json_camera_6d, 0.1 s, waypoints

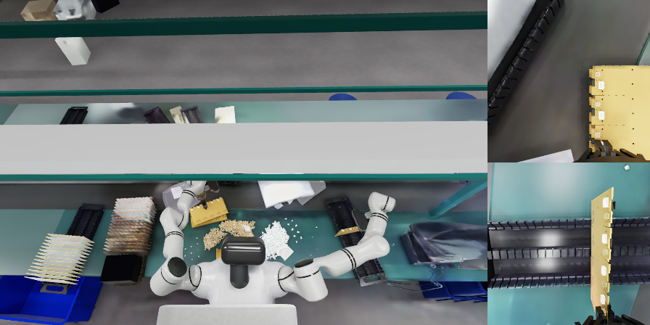R 643 316 1222, 26 49 83, -20 -81 54, 6. L -230 248 1412, 1 51 86, 38 79 -48, 6. Camera 1346, -3 -55 -83
{"right": {"position": [0.643, 0.316, 1.222], "rotation": [-0.944, 0.310, 0.116, -0.201, -0.815, 0.544], "gripper": 0.006}, "left": {"position": [-0.230, 0.248, 1.412], "rotation": [0.926, -0.329, 0.187, 0.378, 0.792, -0.479], "gripper": 0.006}}

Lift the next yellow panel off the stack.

{"right": {"position": [0.640, 0.313, 1.216], "rotation": [-0.944, 0.310, 0.112, -0.202, -0.814, 0.545], "gripper": 0.000}, "left": {"position": [-0.229, 0.247, 1.412], "rotation": [0.925, -0.327, 0.195, 0.381, 0.790, -0.480], "gripper": 0.000}}
